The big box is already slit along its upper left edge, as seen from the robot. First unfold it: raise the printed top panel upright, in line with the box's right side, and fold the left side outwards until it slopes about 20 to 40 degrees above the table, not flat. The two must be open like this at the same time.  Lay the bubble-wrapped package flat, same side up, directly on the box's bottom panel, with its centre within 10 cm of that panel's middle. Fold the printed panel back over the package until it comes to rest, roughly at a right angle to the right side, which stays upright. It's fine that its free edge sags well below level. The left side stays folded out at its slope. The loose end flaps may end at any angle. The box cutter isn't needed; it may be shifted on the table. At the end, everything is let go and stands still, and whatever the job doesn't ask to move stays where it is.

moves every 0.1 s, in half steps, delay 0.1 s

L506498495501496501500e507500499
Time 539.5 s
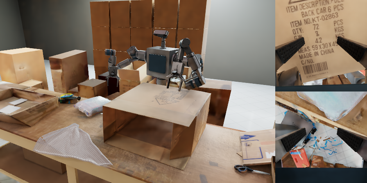C521 R431681769494598483400495508092e425656826 L564637619480595476424501565093e616616618

L521500481508480503500e529498496
L539496462515462508500e557494492
L558488445522448512500e584490492
L574476433525436518500e605484497
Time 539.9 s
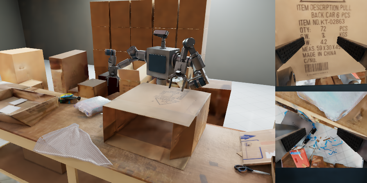C521 R431681769494598483400495508092e425656826 L570635613479596480413491549093e625614617

L589462425524426524500e620476505
L600446420525422531500e627472515
L610428422524420535500e629466527
L616414428521420538500e624458536
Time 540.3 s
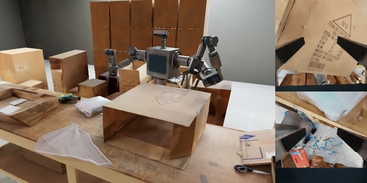C521 R431681769494598483400495508092e425656826 L589624596467593483406466493093e650609619

L620400433516424542500e619456546
L618394445513432542500e605456551
L605398462511442539500e587458551
L591408475505454533500e568464546
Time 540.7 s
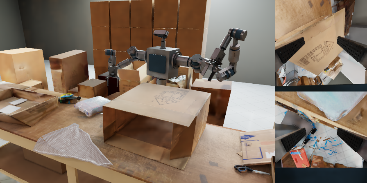C521 R431681769494598483400495508092e425656826 L614601584450582471439443444093e674600628

L567430485503468524500e549474537
L540462494502480514500e529484523
L517490498503492503500e510494508
L504506499
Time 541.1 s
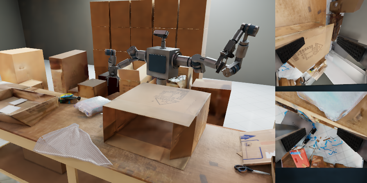C521 R431681769494598483400495508092e425656826 L626587581444573460463435434093e684595635

L500506500
L500508500
L501508499
L501508499
L500506500
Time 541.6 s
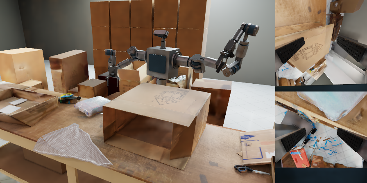C521 R431681769494598483400495508092e425656826 L626587581444573460463436433093e684594635

hold
hold
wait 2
R503502494e501502499
R515508481497496497500e504506499
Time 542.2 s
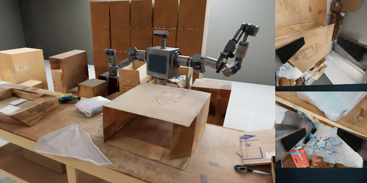C521 R431681769494598483400495508092e425656826 L627587581445573461463436433093e683594635

R530514462492490494500e510512499
R547522444488488489500e517520498
R565528428487486485500e520524495
R584528417484484482500e524526494
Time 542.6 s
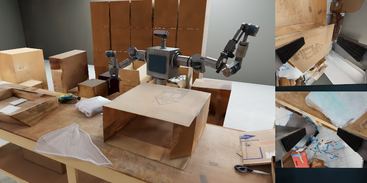C521 R439684759500597476400501502092e428659826 L626587581445574461463436433093e683595635

R602526410480482478500e530530494
R620524406477482475500e536534498
R634518404476482470500e540536496
R647508406476484468500e543536497
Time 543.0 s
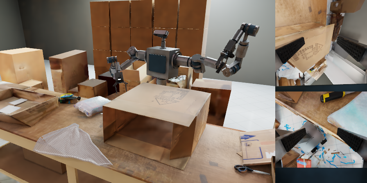C521 R465690736524589461403520485092e436666825 L626587581445574461463436433093e683595635

R655498412475486466500e544536498
R660486418474488462500e548536502
R658472425475492460500e551534503
R652460430477496459500e552532501
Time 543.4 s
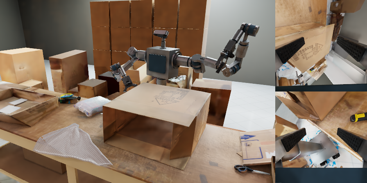C521 R495688720548572450412539472092e444673824 L626587581445574461463436433093e683595635

R643452441479498459500e552530504
R632444449481500458500e551526505
R616440452482502459500e549524507
R598440460486506464500e548522505
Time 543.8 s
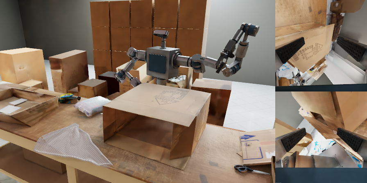C521 R525678707567545441428559463092e455679825 L626587581445574461463436433093e683595635

R582444469489506467500e544518507
R567448472489506470500e539514508
R552456477493506474500e534512507
R538462482495506480500e528508504
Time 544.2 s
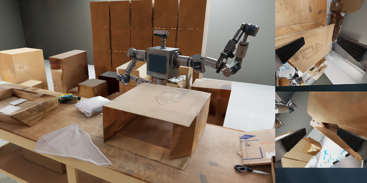C521 R542666700572523435442571460092e464683826 L626587581445574461463436433093e683595635

R523472487495504486500e520506504
R515486492498502491500e511504503
R506496497e504502502
hold
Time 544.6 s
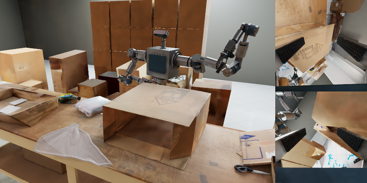C521 R547661698573514433448575460092e468684827 L626587581445574461463436433093e683595635

hold
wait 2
R509504492500502500500 L500500500500500500460
R516510485500506500500 L500500500500500500460
R519510483500506500500 L500500500500500500460
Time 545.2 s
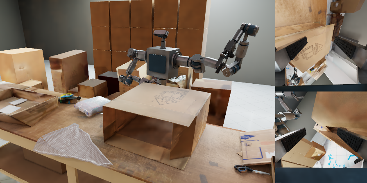C521 R548662697572514432447575461092e469685826 L626587581445574461463436433072e684594636

R519510483500506500500 L500500500500500500460e515498514
R519510483 L500500500500500500460e516496515
R519510483500506500500 L500502500500500500471
R518508484500506500500 L500500500500500500490
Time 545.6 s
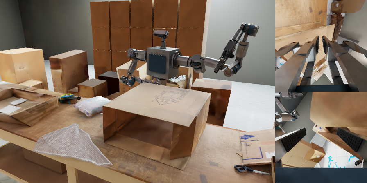C521 R552664693569514429446575463092e474686826 L627588581445574461462437432005e685594637

R513508488500504500500
R515506487499504499500
R518508484499504499500
R519510483500506500500
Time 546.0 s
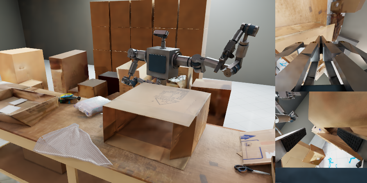C521 R555666690566514426445576465092e479687825 L626588581445574461462437433000e685594637

R519510483
R521508484499504499500
R521508484499506499500e535502500 Le508498509
R521510484500506500500 Le508498509
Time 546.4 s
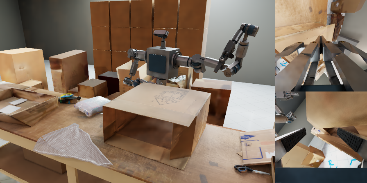C521 R559668686563513424444576467092e485687824 L626588581445574461462437432000e685594637

R515506487
R515506487499504499500
R518508484
R519508483497504500500
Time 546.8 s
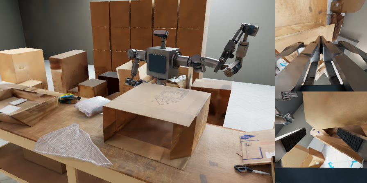C521 R563670683561512421443576468092e491687824 L626588581445574461462437432000e686594638

R519508483497506500500
R519508483
R521508481499504499500
R519508483
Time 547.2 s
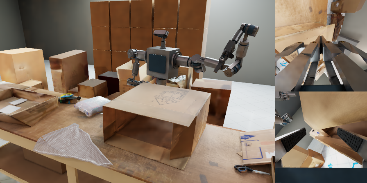C521 R567672679558511419443576469092e495687823 L626588581445574461462437432000e686594638

R516506488500504500500
R515504487
R516506482499502499500
R517506480499504499500
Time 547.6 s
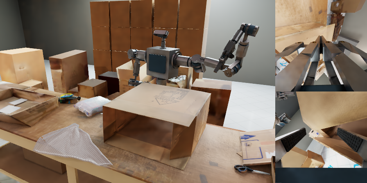C521 R571674676556511418442576470092e500687822 L626588581445574461462437432000e686594638

R517504480
R518504478497502500500
R518506481
R518506481499502499500
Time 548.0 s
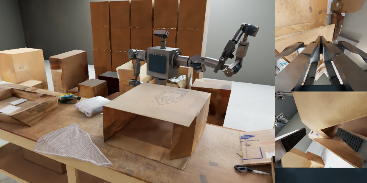C521 R575676671554510417442576471092e503686819 L626588581445574461462437432000e686594638

R514502485
R512502484
R514502477
R515500475
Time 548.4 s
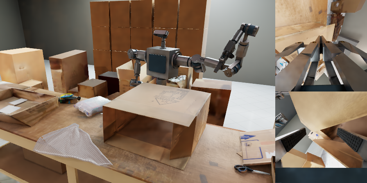C521 R578677667554509416442576471092e504686815 L626588581445574461462437432000e686594638

R515500478
R514500477500502500500
R514502477
R515502478e499494472
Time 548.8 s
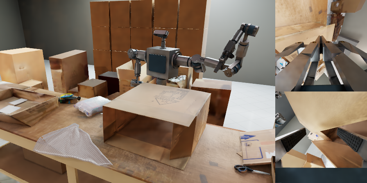C521 R581677662553509416442576472092e506684810 L626588581445574461462437432000e686594638

R511500482
R509486489497498500500
R510476496494496497500
R509474498494496497500
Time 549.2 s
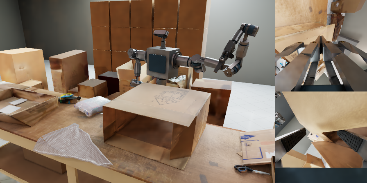C521 R584674659554506416444577469092e504684805 L626588581445574461462437432000e686594638

R507476496494494497500
R510474496493494498500e469496474
R509474498493496498500
R506474497494496497500
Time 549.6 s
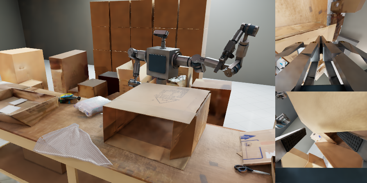C521 R586671659557503418446576465092e499683800 L626588581445574461462437432000e686594638

R506476497494496497500
R506478497494496497500
R504480499e495496491
R504482499496498498500e509500498
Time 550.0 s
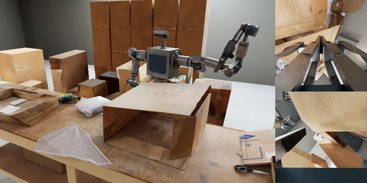C521 R587665658560498420449576460092e493682795 L626588581445574461462437432000e686594638

R506488500
R504490499500498497500
R503486500497496497500
R501486499
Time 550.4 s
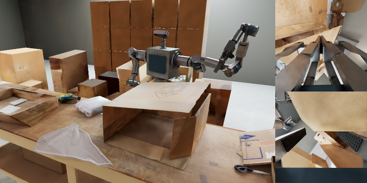C521 R588663658561496421451577458092e494682795 L626588581445574461462437432000e686594638

R501490499e543506521
R503490500497498500500e558508529
R506494503
R501492499
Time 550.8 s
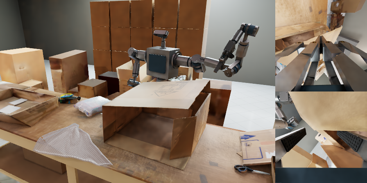C521 R588661658562494422452576457092e497682796 L626588581445574461462437432000e686594638

R501492499497498500500
R501492501e528502513
R501494501e537502518
R501496499499500499500
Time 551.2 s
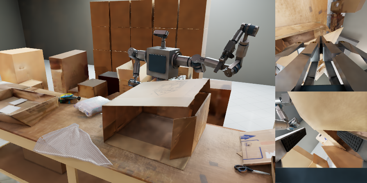C521 R588659658563493422453576455092e500682797 L626588581445574461462437432000e686594638

R501496499
R501494501
R501494501499498499500
R500494500
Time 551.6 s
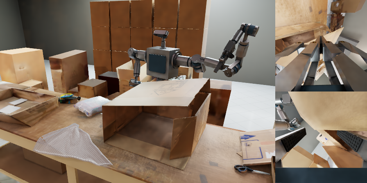C521 R589658658563492423454576454092e503682798 L626588581445574461462437432000e686594638

R501496499e515498505
R501494499e518498505
R503494500
R501494501497498500500
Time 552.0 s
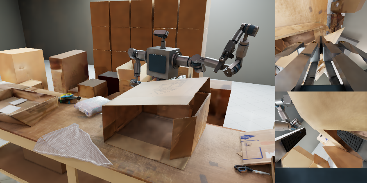C521 R588657657563492423454576454092e504682798 L626588581445574461462437432000e686594638

R501496501
hold
hold
hold
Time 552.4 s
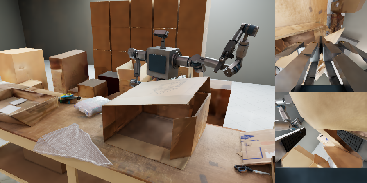C521 R589657657564491423454576453092e504681798 L626588581445574461462437432000e686594638

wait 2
L497502500e497504497
L493506498e496510496
L488514495499502501500e497514497
L482524492e496522496
L478534490503504500500e493526495
L475538490e493530495
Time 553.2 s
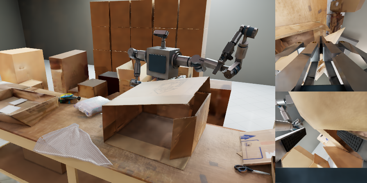C521 R589657657564491423454576453092e504681798 L623592579444574462462436433000e685598637

L474544492501504501500e496538498
L475550493e500542503
L482556495501502501500e501544507
L486558496503502503500e505548512
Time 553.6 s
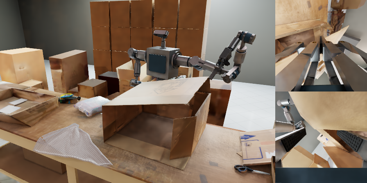C521 R589657657564491423454576453092e504681798 L618601578442573463461436434000e685605637

L490560498e509546516
L497562503e514544522
L503560506e517542528
L508556509501498499500e520538531
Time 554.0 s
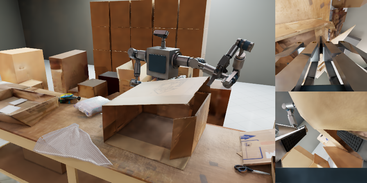C521 R589657657564491423454576453092e504681798 L616614578441572464461436434000e687616642

L512550511e522532534
L515544511501496499500e524526535
L519542512500496497500e524520535
L519532512499496496500e521516532
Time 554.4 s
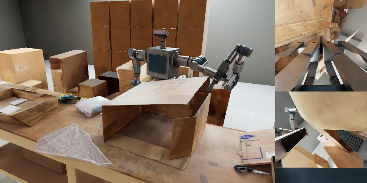C521 R589657657564491423454576453092e504681798 L619622580442573463462436433000e691621648

L517526509e520508528
L514520509500498497500e516506523
L511516509e512504519
L507508505e508502512
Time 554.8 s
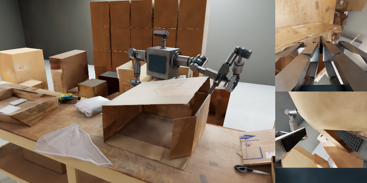C521 R589657657564491423454576453092e504681798 L622627582444574462463437432000e695623653

L503504500e503500503
hold
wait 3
L490502507
L478504512500500503500
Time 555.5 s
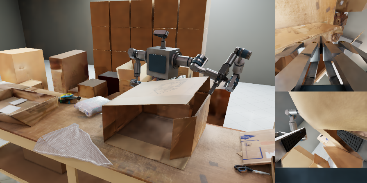C521 R589657657564491423454576453092e504681798 L622628582444574462462436433000e696624654

L475506511501500504500
L475506511504500504500
L478506512
L480506510503500503500
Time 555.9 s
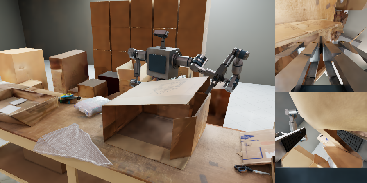C521 R589657657564491423454576453092e504681798 L617628585442572462464436432000e696625655

L477508510
L475508511501500504500
L477508513
L480508510503500503500
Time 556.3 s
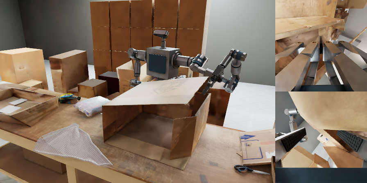C521 R589657657564491423454576453092e504681798 L612630587440571463466436431000e696626656

L487516506
L493524504499500499500
L493528501
L493528501
